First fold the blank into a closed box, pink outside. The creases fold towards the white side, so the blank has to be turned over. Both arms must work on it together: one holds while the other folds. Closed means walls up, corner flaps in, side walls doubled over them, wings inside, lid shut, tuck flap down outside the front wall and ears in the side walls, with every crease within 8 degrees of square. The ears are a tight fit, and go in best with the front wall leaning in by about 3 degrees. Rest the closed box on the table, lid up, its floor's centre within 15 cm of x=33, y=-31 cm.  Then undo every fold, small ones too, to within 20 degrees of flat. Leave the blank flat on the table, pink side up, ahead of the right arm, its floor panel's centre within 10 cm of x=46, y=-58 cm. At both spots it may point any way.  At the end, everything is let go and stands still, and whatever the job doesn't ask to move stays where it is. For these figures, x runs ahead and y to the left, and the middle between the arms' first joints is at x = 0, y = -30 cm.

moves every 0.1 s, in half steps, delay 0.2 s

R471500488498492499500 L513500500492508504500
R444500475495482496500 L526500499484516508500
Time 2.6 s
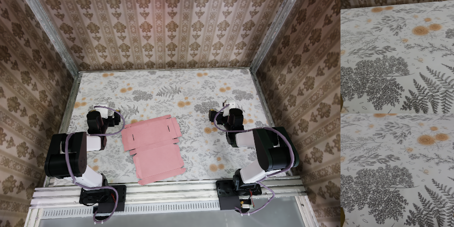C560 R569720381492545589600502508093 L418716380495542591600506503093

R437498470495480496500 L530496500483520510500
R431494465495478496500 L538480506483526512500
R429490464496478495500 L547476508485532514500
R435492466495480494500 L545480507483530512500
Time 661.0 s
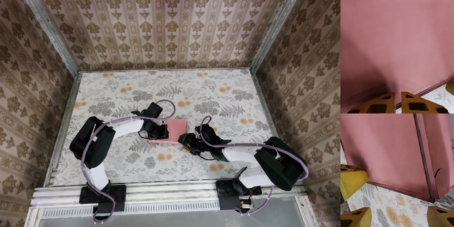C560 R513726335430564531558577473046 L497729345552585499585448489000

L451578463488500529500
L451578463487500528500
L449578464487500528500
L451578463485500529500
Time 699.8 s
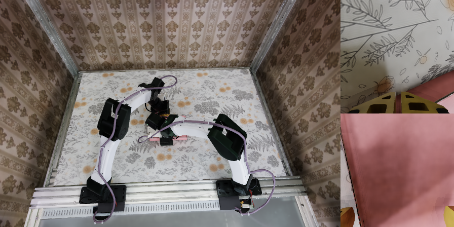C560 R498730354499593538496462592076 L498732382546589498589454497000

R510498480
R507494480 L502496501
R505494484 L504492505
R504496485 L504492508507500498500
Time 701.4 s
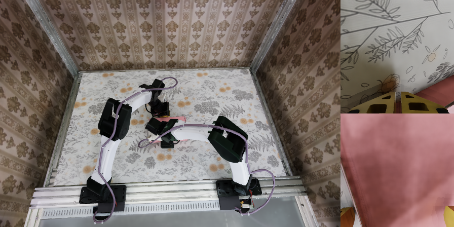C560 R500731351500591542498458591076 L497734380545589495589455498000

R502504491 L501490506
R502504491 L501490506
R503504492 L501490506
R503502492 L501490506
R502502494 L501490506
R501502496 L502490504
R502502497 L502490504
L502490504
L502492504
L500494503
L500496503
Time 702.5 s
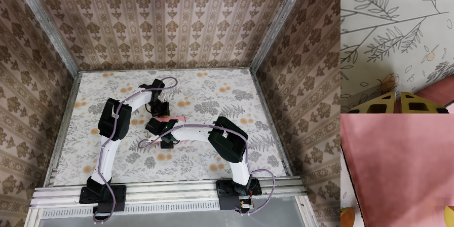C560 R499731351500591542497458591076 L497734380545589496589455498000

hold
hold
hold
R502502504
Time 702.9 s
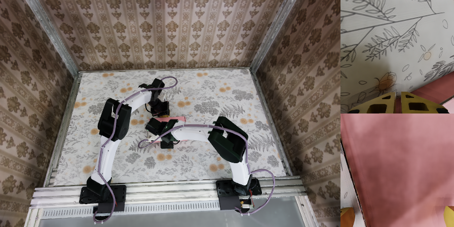C560 R499731351500591541497459591076 L498733380546589496589454498000

R501502506498496499500
R500502510
R498500513498494499500
R497500518500492500500
R496500519500492500500
R495500524500492500500
R495500526503492500500
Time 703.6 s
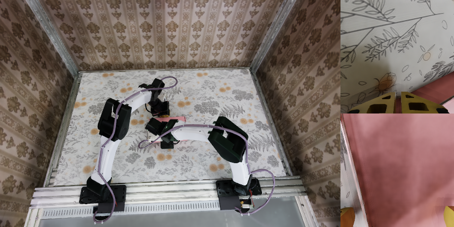C560 R499731351499591540494460591076 L498733381546589496589454498000

R495500526
R495500526
R496500525
R496500525
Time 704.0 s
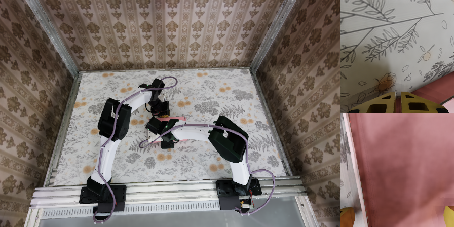C560 R499731351498592539491461592076 L498733381546589496589454498000

R496500525
R498500526
R498500523
R497500520
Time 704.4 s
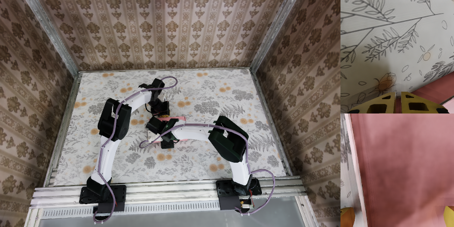C560 R499731351497592539490461592076 L498733381546589496589454498000

R493500512
R490500510
R493500510
R494500508
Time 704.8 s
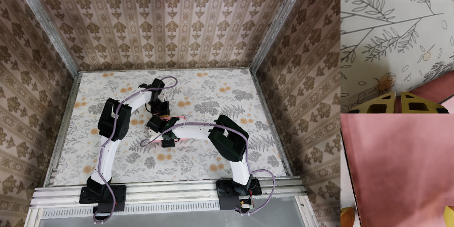C560 R499731352498592539490461592076 L498733381546589496589454498000

R495500506
R495500506
R494500511
R496500515
R497500518
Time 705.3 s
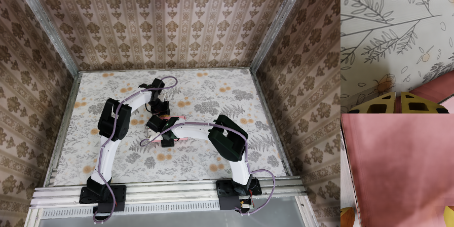C560 R499731353498592539490461592076 L498733381546589497589454497000

R498502519 L498502496
R498502519 L498502496
R500502517 L498502496
R501502516 L498502496
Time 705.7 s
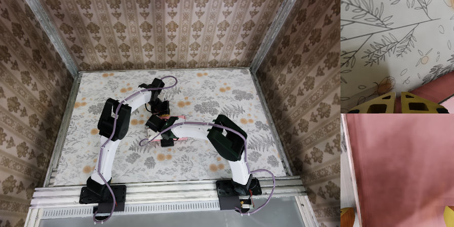C560 R498731353498592539489461591076 L498733382546589498588453497000

R501500516 L499502494
R501502516 L499502494
R501502516 L499502494
R501502516 L499502494
R501502516 L499502494
R501502516 L499502494
R501502516 L499502494
R501500516 L498500496
R501502516 L498502496
R501502516 L500502497
R501502516 L500502497
R501502516 L500502497
R501502516
R501502516
R501502516
R501502516
R501502516
R501502516
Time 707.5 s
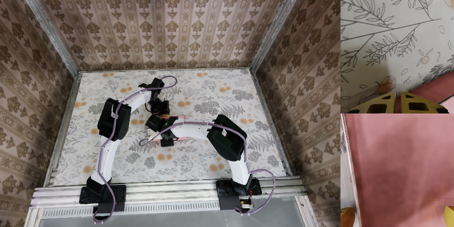C560 R498731353498592539489461591076 L498733382546589498589454497000

R501502516
R501496516
R501492516503504502500
R501488516505504504500
R501484516506504502500
R501480516510504503500
R502476514512504504500
R502470514516504505500
R502466514519504504500
R503462512522504504500
R502458511524504505500
R503460512522504507500
R502460514518506509500
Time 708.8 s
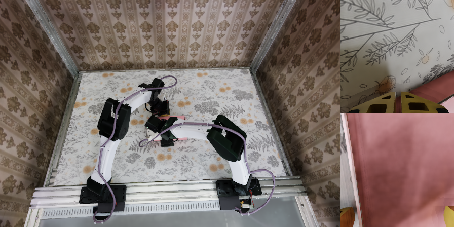C560 R498731353499591542488458590076 L497733382546589497589454497000

R502462514516506509500
R500462513514506508500
R500462513514506508500
R500462513514506508500
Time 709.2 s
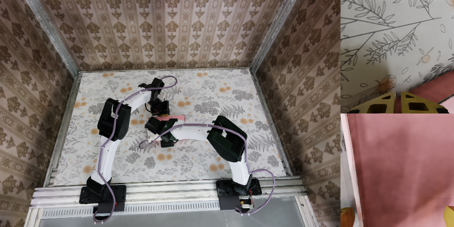C560 R498731353499590543488457589076 L497733381546589497589454497000

R498464513513504510500
R492466511512504511500
R487474510509502512500
R486482512508502509500
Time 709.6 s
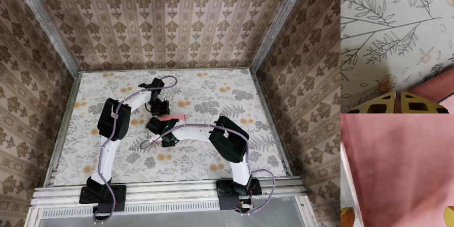C560 R500728353500589546488454588076 L497733381546589497589454497000

R488490513505502506500
R490494513505502506500
R492494511504502505500
R492494511 L501502496
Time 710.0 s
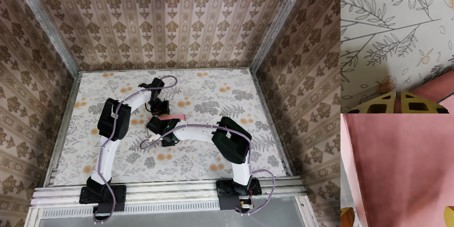C560 R500727353499588547489453588076 L497733382546589498589454497000

R493496510 L501502496
R493496510 L501502496
R492492507506500502500 L501502496
R493490502509500504500 L501500496
R494488501512500504500 L501502496
R494486498512500504500 L500502493
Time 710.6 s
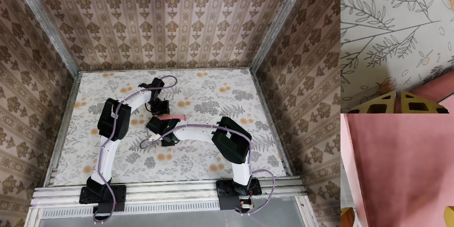C560 R499727353498588548490452587076 L497733382546589498589454497000

R495486496510500503500 L500502493
R496488495510500503500 L499502494
R499490494509500502495 L499502494
R500494493510500500495 L499502494
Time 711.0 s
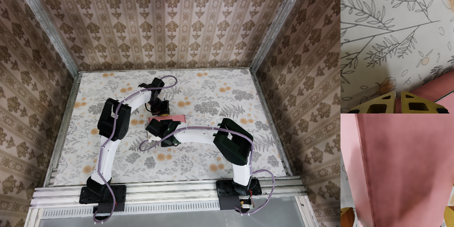C560 R499725353497584554491446584076 L497733382546589498589454497000

R502496491508500499494 L499502494
R507500488508500499500 L500502497
R511502486505498496494
R518512476502496491500 L497502508
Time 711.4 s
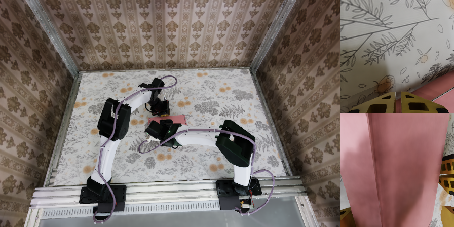C560 R497722354494579561494439579069 L498732381547588496588453497000

R517518468498494489494 L495502514506498502500
R516524462495494486500 L495502514506498502500
R518528463491494486494 L495502514506498502500
R517532468489494484500 L496500515506498502500
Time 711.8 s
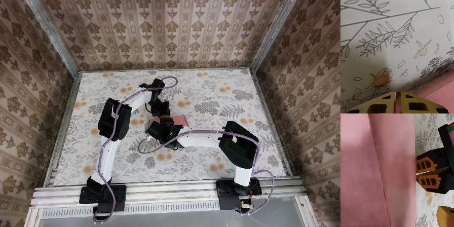C560 R497718355493572569499431572061 L498733379547588494588453497000

R519534469486494485500 L496500515506498502500
R520538467485492484500 L496500512506498502500
R520538467482492484500 L497500510
R519536469484492485500 L497500510
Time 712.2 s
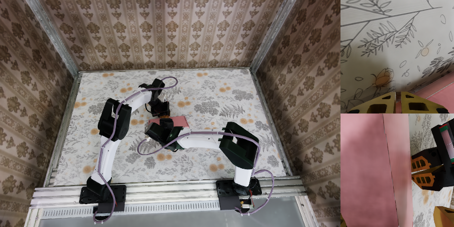C560 R497717355493571571499429571057 L498733380546589494589454497000

R515530474485494486500 L500498510
R514526478487494488500 L501496508
R512518484490496490500 L502498504
R509514492493498492500
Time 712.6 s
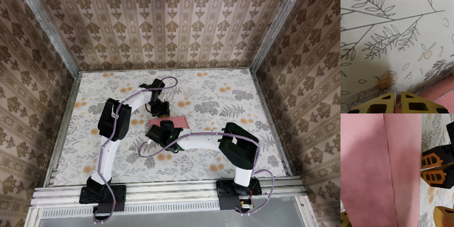C560 R498720352494574567495432573057 L498733380545589496589455497000

R508508496496498495500
R503506500
hold
hold
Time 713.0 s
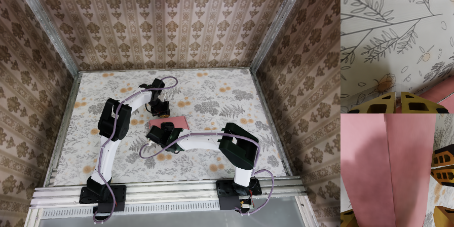C560 R499721351495576565493435576057 L498733381546589497589454497000

hold
hold
hold
hold
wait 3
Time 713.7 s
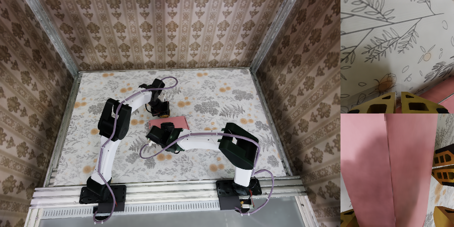C560 R499721351495576565492435576057 L498733381545589496589454497000

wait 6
R500502500
R500502497
R500504497
R501504498500502500494
R501504496500502500494
R501506496500502500494
R501506496
R501506496
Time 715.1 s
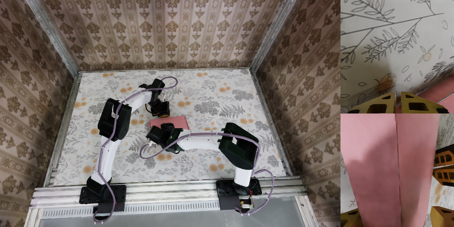C560 R499721351495576565492435576051 L498733381545589496589454497000

R501506496
R499506494
R501504496
hold
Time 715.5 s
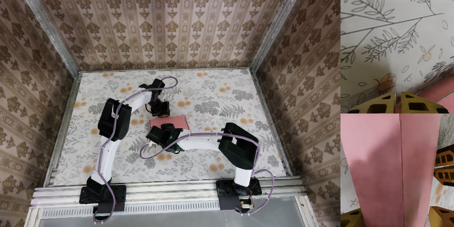C560 R499722351496576565492435576049 L498733381545589496589454497000

R500498500502502501494
R500498503502502501495
hold
hold
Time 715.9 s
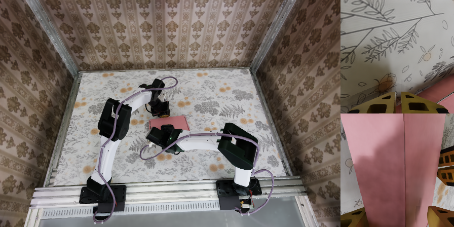C560 R499722350496576565492435576044 L498733381545589496589454497000

hold
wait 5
R500500500500500500495
R500500500500500500495
R500500500500500500495
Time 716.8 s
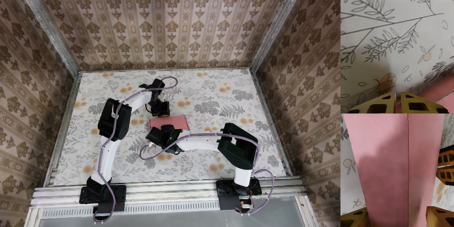C560 R499722350496576565493435576042 L498733381545589496589454497000

R500500500500500500495
R500500500500500500495
R500500500500500500495
R500500500500500500508
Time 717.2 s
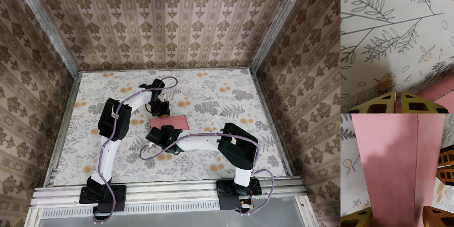C560 R499722350496576565493435576038 L498733381545589496589454497000

hold
hold
hold
hold
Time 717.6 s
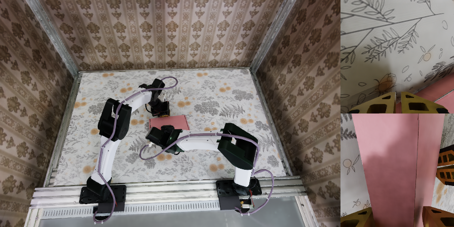C560 R499722350496576565493435575038 L498733381546589497589454497000

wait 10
R500502497
R501506496
R500508493
R502510491
R500512490
R501514488
R502516487
R501518486
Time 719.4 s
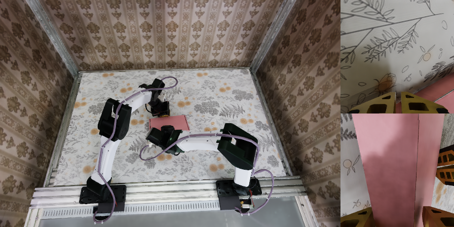C560 R499722350496575566493434575038 L498733381546589497589454497000

R502520484
R502524484494500498500
R502526481493498500500
R503528480491498498500
